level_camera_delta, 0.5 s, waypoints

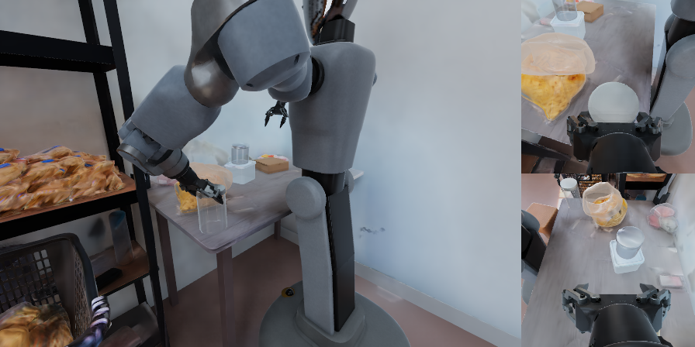R 63 125 1232, -33 87 -36, -73 0 68, 102. L -158 297 662, 32 76 56, 87 -1 -49, 88. Camera 397, 0 30 95, 100 0 0

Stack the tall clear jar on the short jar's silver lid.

R506496502499503501501 L500500500500500500481
